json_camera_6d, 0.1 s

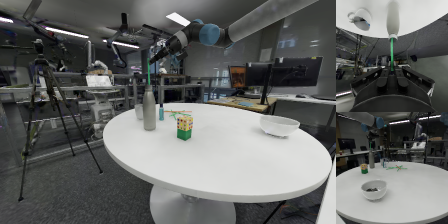R -78 -253 590, -79 61 -5, 26 27 -93, 7. Camera 270, 1 -97 -26
{"arm": {"position": [-0.078, -0.253, 0.590], "rotation": [0.549, 0.749, 0.371, 0.261, 0.268, -0.928], "gripper": 0.007}}

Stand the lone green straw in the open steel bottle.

{"arm": {"position": [-0.077, -0.230, 0.595], "rotation": [0.551, 0.750, 0.365, 0.260, 0.261, -0.929], "gripper": 0.000}}
